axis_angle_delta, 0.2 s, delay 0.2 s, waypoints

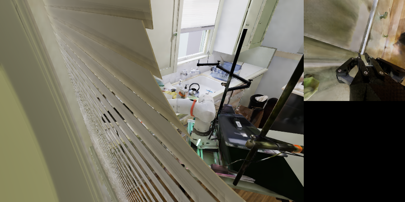R 291 -163 -399, 28 -74 -61, -73 25 -64, 23. Camera 178 866 938, 20 -81 -56, -97 -24 0

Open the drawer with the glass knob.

position: -1.1 0.0 -1.3; rotation: 0.92 0.04 -0.39 0.8; gripper: 2.4
